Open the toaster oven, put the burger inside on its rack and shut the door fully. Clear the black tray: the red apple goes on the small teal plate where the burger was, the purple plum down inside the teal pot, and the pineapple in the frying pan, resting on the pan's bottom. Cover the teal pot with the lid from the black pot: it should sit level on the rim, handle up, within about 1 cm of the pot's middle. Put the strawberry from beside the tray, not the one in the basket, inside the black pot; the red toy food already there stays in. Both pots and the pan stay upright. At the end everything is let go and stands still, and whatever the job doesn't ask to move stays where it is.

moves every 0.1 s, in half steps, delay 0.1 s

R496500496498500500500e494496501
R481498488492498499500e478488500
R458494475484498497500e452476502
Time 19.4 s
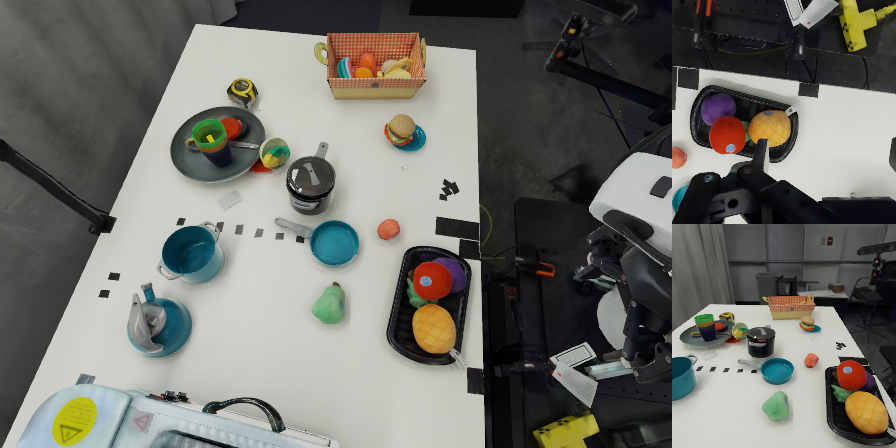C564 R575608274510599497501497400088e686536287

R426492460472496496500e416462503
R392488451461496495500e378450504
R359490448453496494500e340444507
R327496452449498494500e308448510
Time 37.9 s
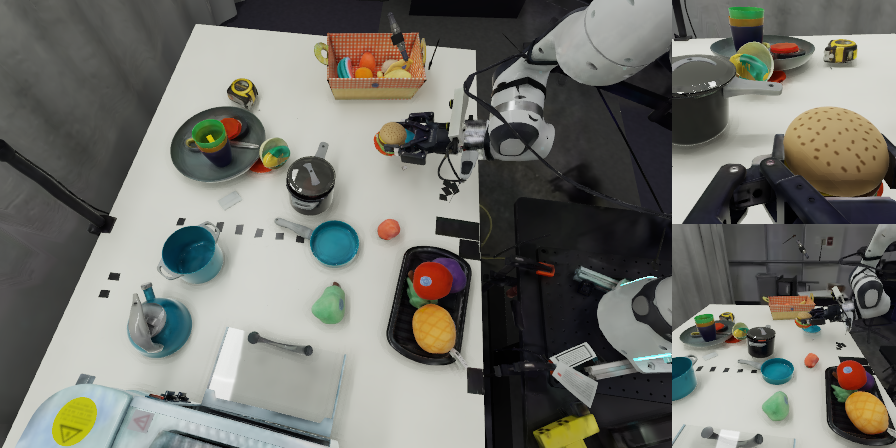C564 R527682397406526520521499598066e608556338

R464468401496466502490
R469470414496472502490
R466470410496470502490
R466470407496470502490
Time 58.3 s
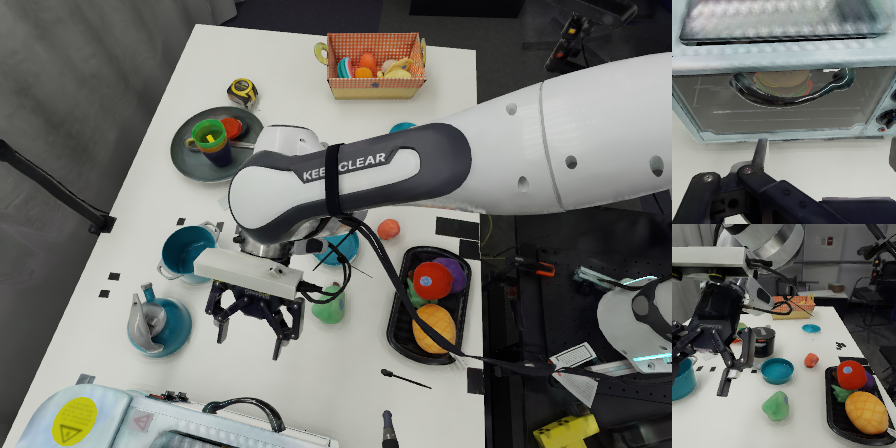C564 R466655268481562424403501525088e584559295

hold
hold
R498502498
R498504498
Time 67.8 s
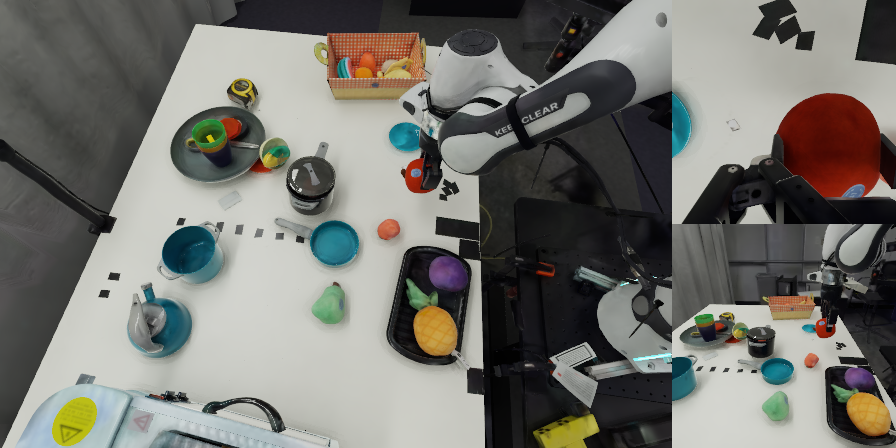C564 R549682372500600500495500400067e614539313

R492496601
R495498583
R493498589
R494498591
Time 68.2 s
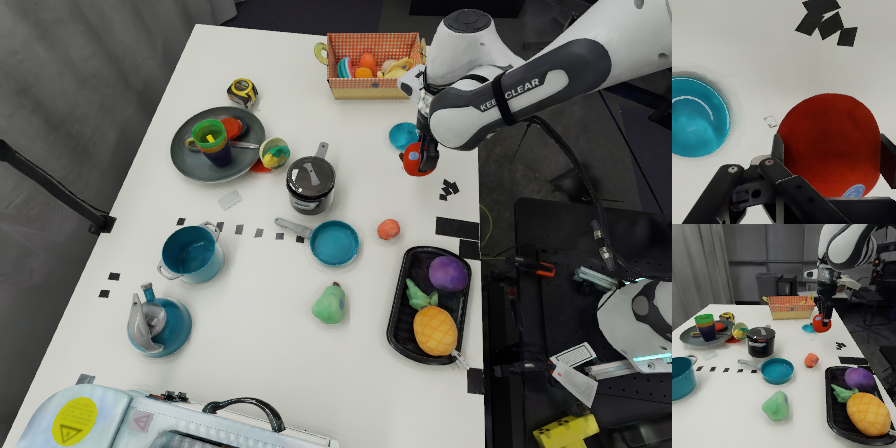C564 R549681383500600500495500400067e611542318

R493498603
R495496585
R495498589
R494498591
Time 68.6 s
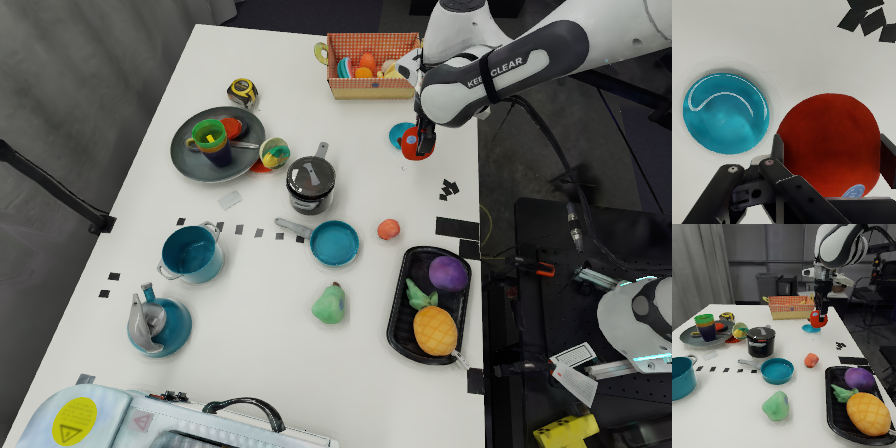C564 R548681395500600500495500400067e609545323

R494496593
R493496587
R494504577
R495510565
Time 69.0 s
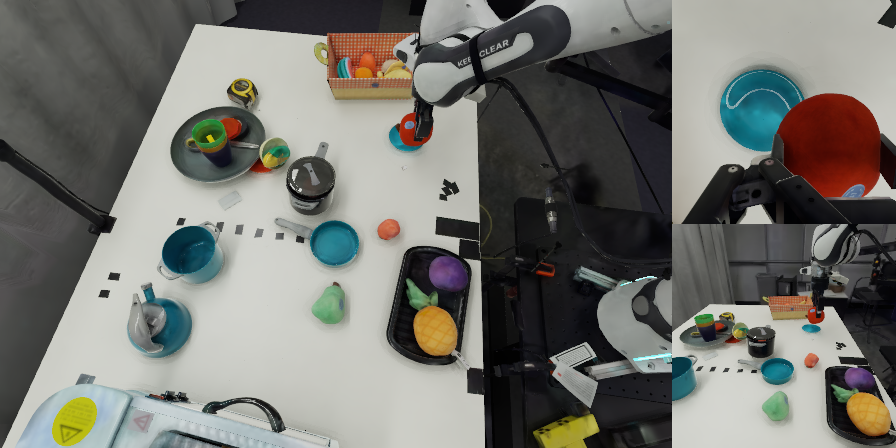C564 R548681405500600500495500400067e607549327

R495512555
R496510547
R497508540
R497504538
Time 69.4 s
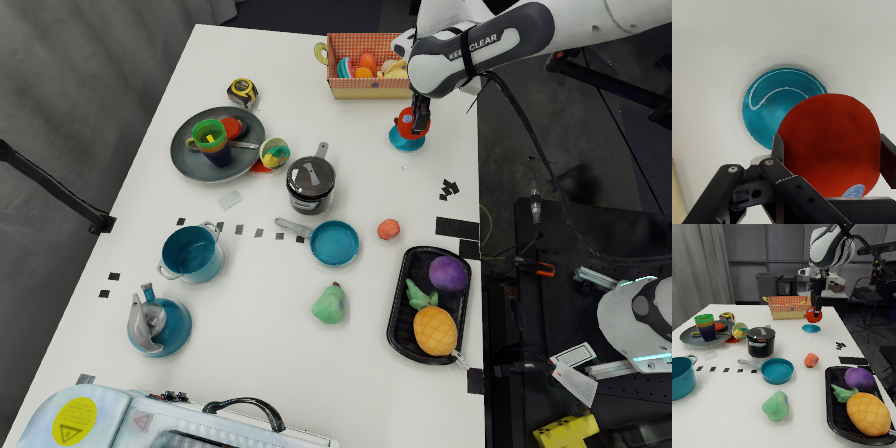C564 R548684411501600500495500400067e606553331

R499502536
R499500534
R499500534
R498500528
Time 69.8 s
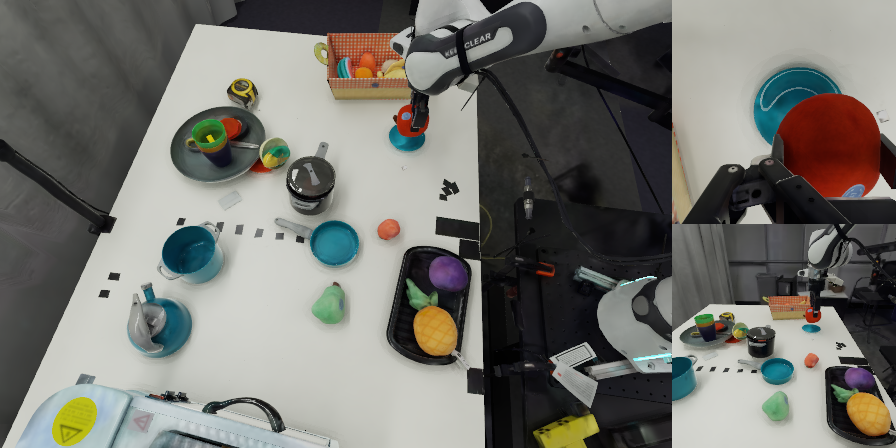C564 R547685414501600500495500400067e605555332

R498498522
R498496518
R499494514
R499494514
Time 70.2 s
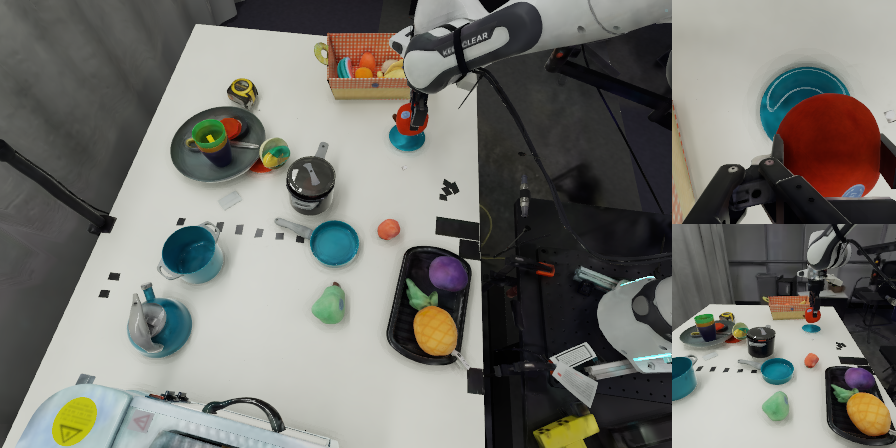C564 R547685415501600500495500400067e604556333

R501494512
R501496510
R501500506
R500502502
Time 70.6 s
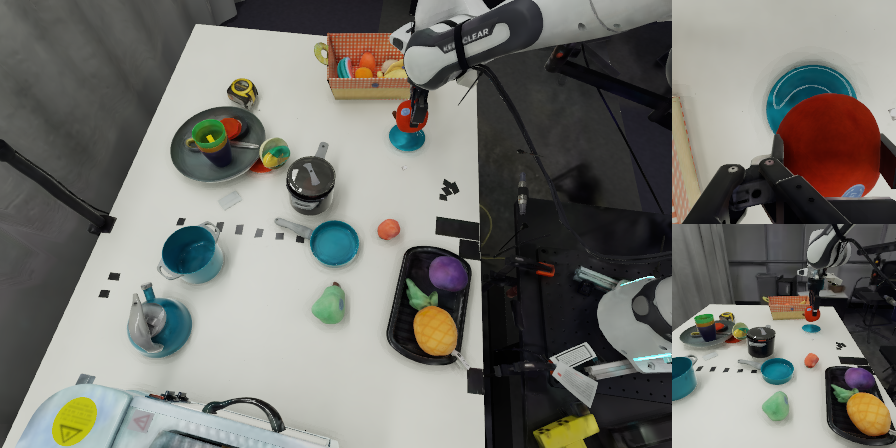C564 R547684416500600500495500400067e604556334

hold
hold
hold
hold
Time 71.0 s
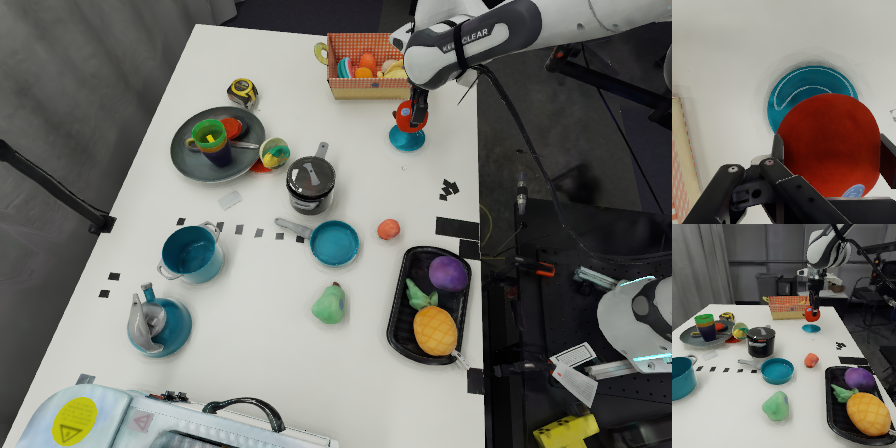C564 R547685417500600500495500400067e604557334

hold
R492526503
R487556507
R487576507
R485586509
R487566509
R489538509
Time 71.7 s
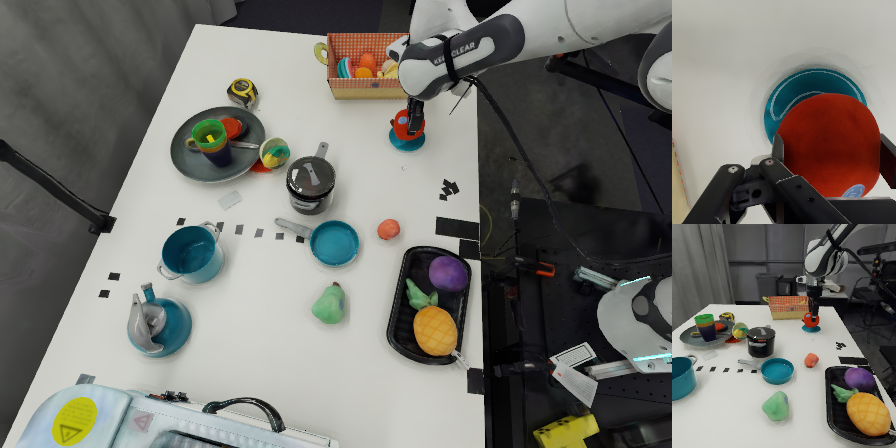C564 R547696416502600499495499400067e601561336

R491512509
R492504505
R496508502502500504518
R496508502502500504518
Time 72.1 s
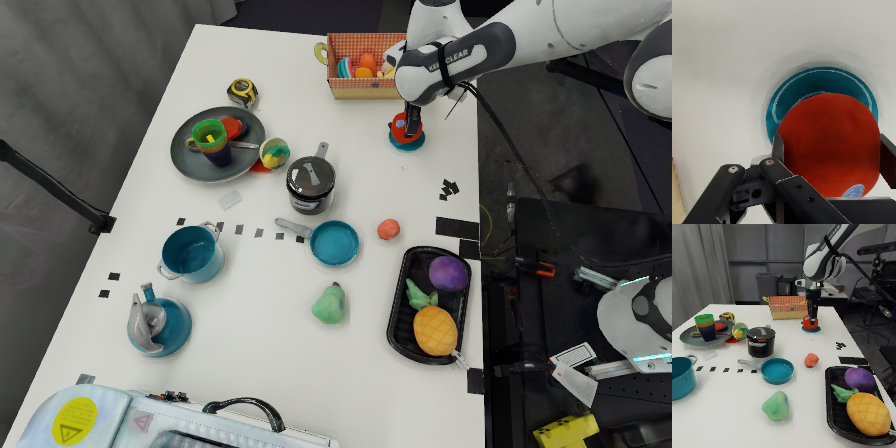C564 R546696417501600500495500400067e600563337

R498508502500500502518
R502506500500500500512
hold
R500494500
